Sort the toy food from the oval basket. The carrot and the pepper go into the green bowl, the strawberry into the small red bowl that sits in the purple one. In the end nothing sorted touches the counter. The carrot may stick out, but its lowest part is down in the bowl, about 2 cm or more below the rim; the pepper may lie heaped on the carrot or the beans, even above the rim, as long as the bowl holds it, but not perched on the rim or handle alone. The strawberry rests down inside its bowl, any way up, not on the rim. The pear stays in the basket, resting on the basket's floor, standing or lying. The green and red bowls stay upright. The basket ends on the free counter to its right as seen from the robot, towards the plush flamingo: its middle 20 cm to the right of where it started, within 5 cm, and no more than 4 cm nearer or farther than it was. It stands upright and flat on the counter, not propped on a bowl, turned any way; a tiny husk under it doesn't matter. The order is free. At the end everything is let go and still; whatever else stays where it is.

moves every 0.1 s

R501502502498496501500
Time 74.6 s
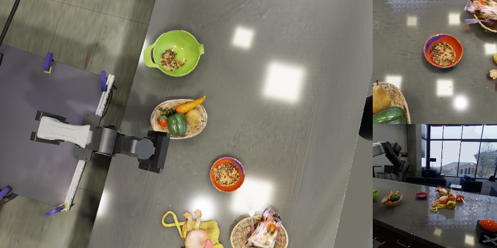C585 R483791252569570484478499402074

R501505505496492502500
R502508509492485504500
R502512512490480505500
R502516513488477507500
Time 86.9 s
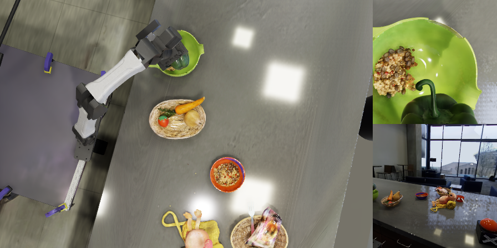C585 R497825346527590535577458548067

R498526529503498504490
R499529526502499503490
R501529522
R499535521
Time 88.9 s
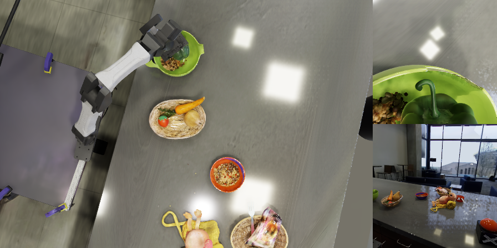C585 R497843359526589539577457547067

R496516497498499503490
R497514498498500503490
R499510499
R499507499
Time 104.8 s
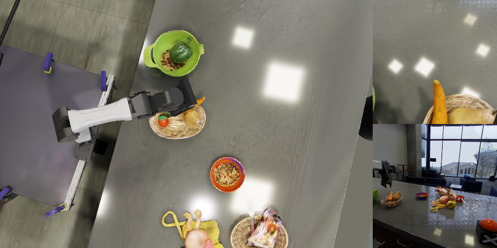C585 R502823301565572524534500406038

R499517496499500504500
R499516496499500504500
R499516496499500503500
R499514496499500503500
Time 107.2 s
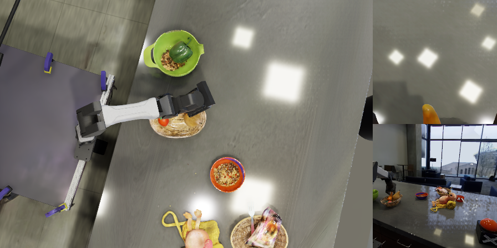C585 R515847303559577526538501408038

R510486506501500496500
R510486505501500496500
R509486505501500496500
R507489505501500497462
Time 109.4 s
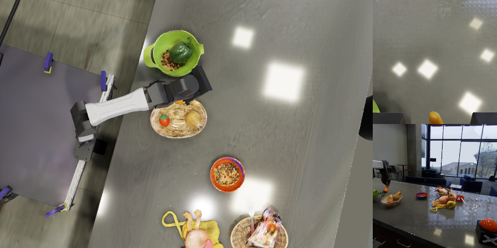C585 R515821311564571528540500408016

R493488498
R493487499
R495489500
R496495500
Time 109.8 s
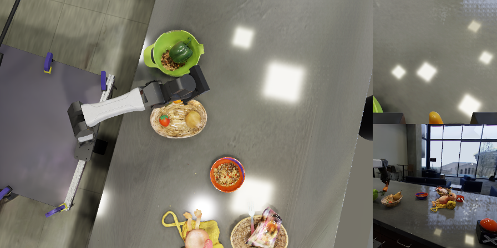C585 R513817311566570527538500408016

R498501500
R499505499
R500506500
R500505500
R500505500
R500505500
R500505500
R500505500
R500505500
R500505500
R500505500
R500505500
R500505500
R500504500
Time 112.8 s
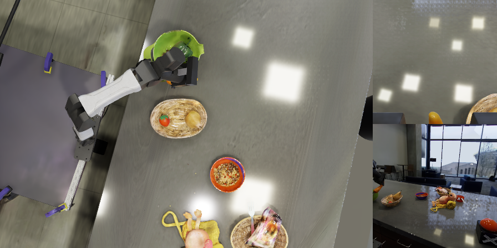C585 R508819320573568495489504401015

R507479510508530490490
R507478510508530489490
R507479510508530489490
R507484513508530490490
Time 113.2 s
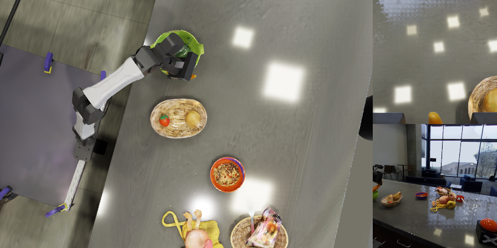C585 R507818323571567478466506406015

R507489516508530491490
R507504516505523494490
R509514516504516495490
R507518512503510498490
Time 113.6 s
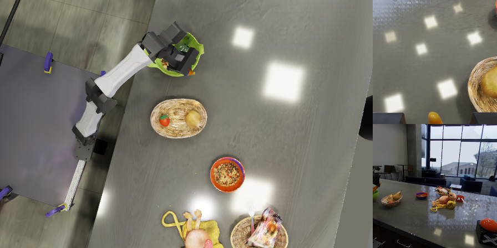C585 R506823328563567462445504416015

R506515508502506499490
R505509506502504498490
R504505505502502498490
R503502505
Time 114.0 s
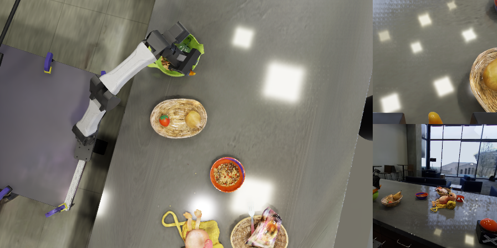C585 R506828329561568459442503418015

R503505504501501499490
R503509503
R503512503500501500490
R502512502499500501490
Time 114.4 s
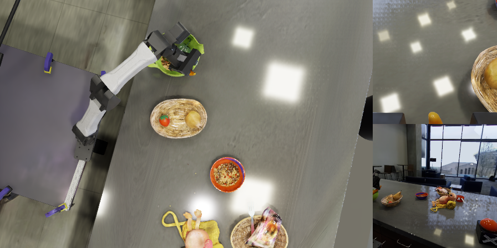C585 R507830330560568459442502419015

R502510503
R502511503
R502509502
R501504502
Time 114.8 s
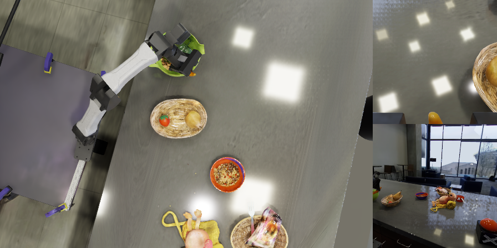C585 R507833330560569459442501418015

R502500502
R502499502
R502499502
R502499502
R502499501
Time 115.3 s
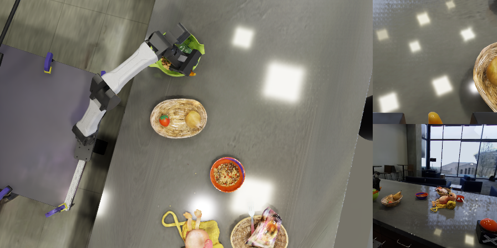C585 R507833330560569459442502418015

hold
hold
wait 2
R500500500500501500519
R500500500500501501519
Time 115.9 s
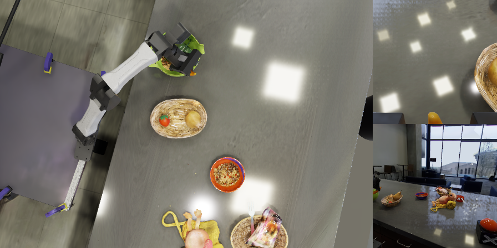C585 R507833330560568459442502418026

R500500500500500500518
hold
R501498501
R501498500
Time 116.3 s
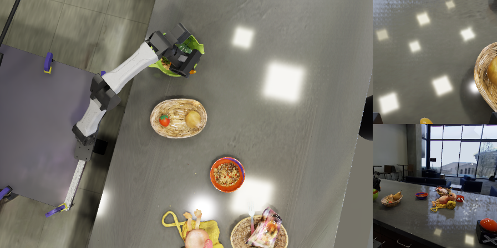C585 R507834330560569459442502419034

R501498500
R496491504501500498500
R491484507503500496500
R487475510504500493500
R484467510505500492500
R478456498506497493500
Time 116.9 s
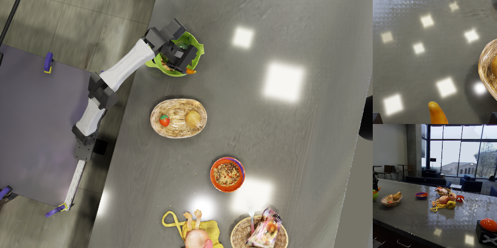C585 R504832334563567461443505418034

R473449486506494494500
R471457474505490498506
R470471466503485503507
R471488467500484508500
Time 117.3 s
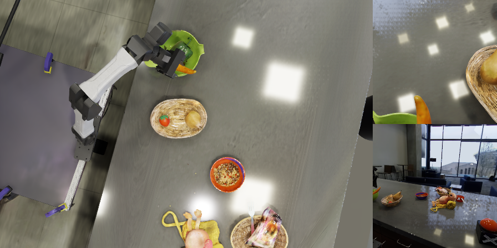C585 R496820328569566471451512414041

R472499462497482511500
R472502462497481512500
R472501466498481511500
R472496467499480510508
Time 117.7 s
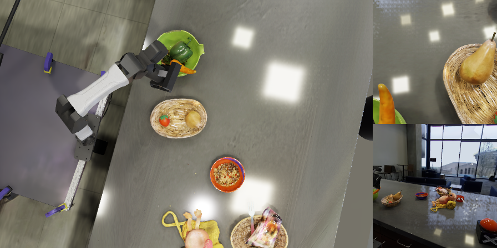C585 R489822317565573479463505407043

R471496467499479510508
R473498470499481509500
R473499469499480509500
R472500468500479510500
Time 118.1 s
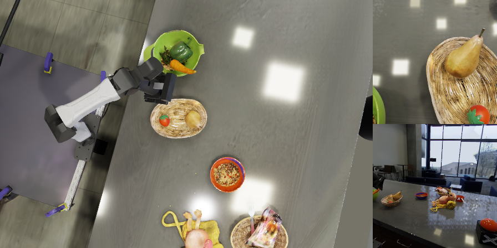C585 R482822306560579488478501402049

R473500470500480509500
R471499470500479509509
R468501469499478510509
R469502470499479509500
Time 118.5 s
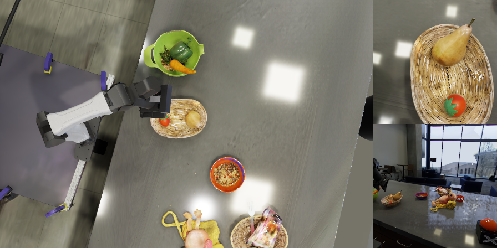C585 R475822296554584496494500400058

R474509472499479508500
R478514476500480508500
R480517478500481508500
R483514484500484506500
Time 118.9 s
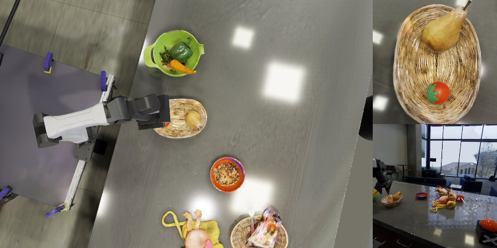C585 R471826287546589503508499400058

R489512492501488504500
R494510497501491501500
R497510499501494500500
R498510498501496500500
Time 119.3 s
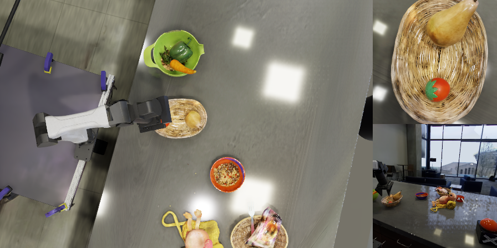C585 R470830286544590506516499401058

R498509498
R499509497
R499510497
R499511497
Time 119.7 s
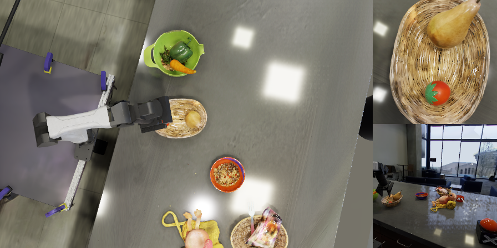C585 R471831286545589507517499401058

R497510498
R496508498
R496506498
R497506498
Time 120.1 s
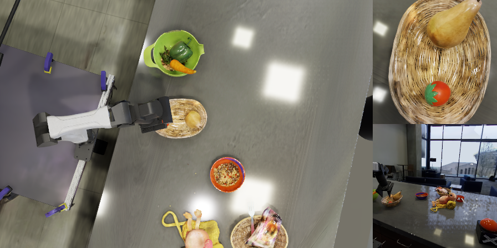C585 R471832286545589507517499401058

R497505498
R497504498
R498502499
hold
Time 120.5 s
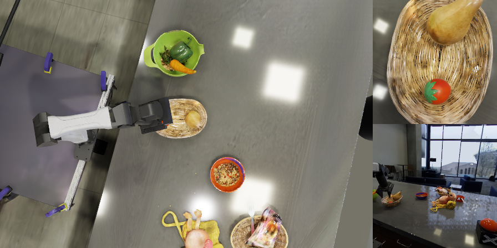C585 R470834286543590508518500402058

hold
hold
hold
R506508500
R513517500
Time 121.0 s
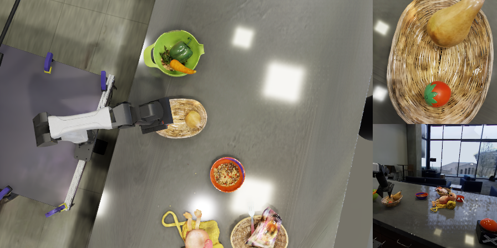C585 R471834286545589508518500402058

R515526501
R515533501499501504500
R513532501499501504500
R512529501499501503500
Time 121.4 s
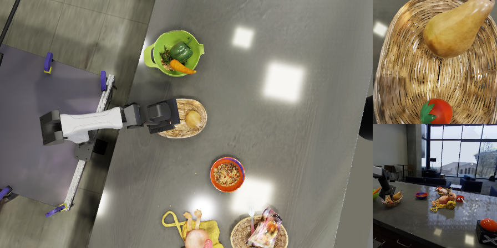C585 R477843286545589508517500402058

R510525500
R509524500
R508524500
R508524501
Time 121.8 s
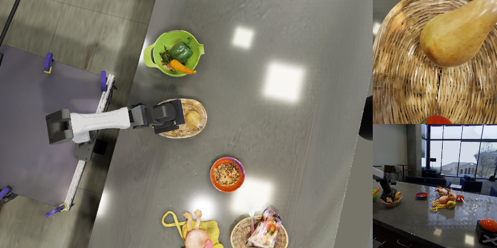C585 R482851287545589508517500401058

R504518500
R500511500
R499506499
R500504500
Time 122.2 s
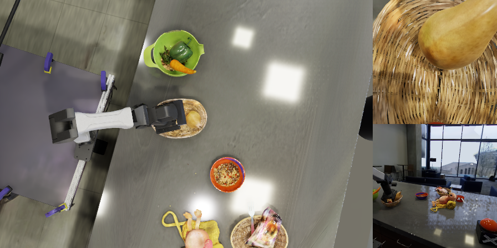C585 R482853287544589508517500401058

R500504500
R500504499
R500504500500500501466
R500502500500500501466
R500501500500500500481
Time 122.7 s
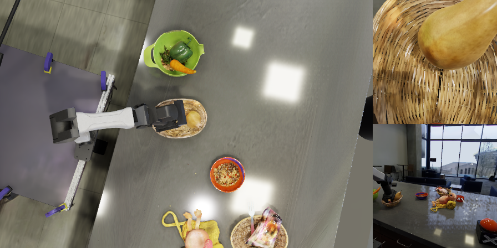C585 R482854287544590508517500401038

R500500500500500500487
R500500500500500500487
R500500500500500500487
R500494500501500498490
R500487500501500496490
R501481500501500494490
R501475499501500492490
R502467498502500491490
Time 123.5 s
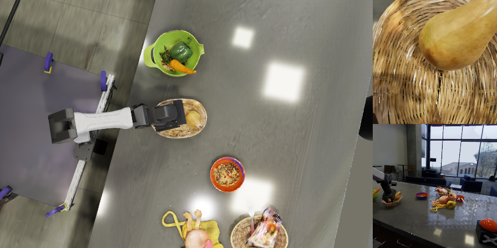C585 R483852287546588508517500401038

R503463498502500492490
R505455496501500494490
R511443496501500493490
R518437497502499491490
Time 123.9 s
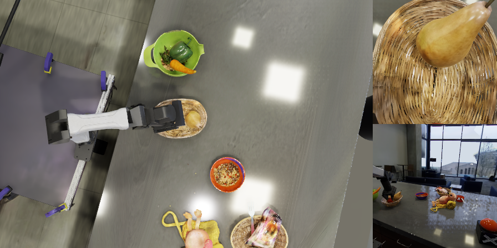C585 R481845285545589507516500401038

R517441497502499491490
R511458499501498493490
R507474500501498495490
R503483501501498496490
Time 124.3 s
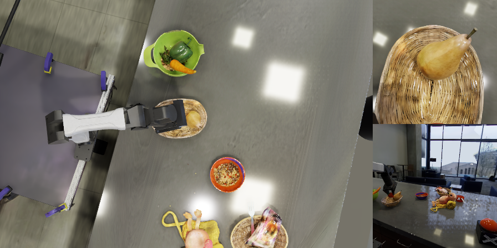C585 R485834284549587508516500401038

R503485501501499497490
R503485501501499496490
R503485501501499496490
R504487501501499496490
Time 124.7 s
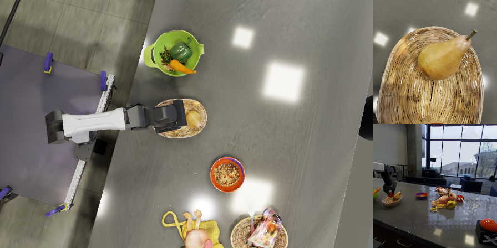C585 R486833284550586509517500401038

R502489501500500497490
R501492500
R499494500
R499496500
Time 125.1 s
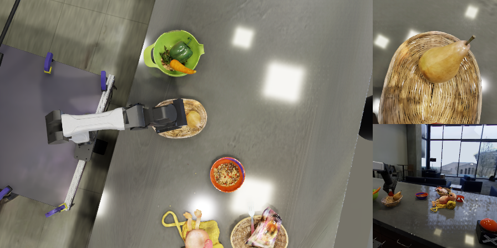C585 R486831284551586509517501401038

R500497500
hold
hold
hold
R509498492500502500490
